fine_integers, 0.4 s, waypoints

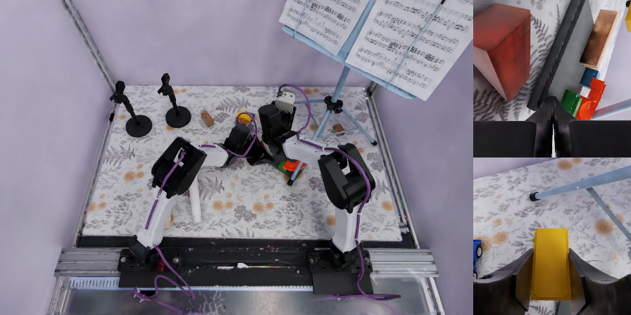R 492 -150 150, 88 -37 -28, -37 -93 4, 33. L 381 -106 23, 31 -78 -54, 7 -55 83, 0. Camera -172 11 989, 50 1 -87, 1 -100 -1
49197,-15040,14988,22915,-4082,16965,3348,38080,-10589,2266,21436,2546,3027,0

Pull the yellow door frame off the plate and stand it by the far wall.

61802,-6800,13535,25994,2282,18777,0,39676,-11775,9370,20086,1780,4324,0
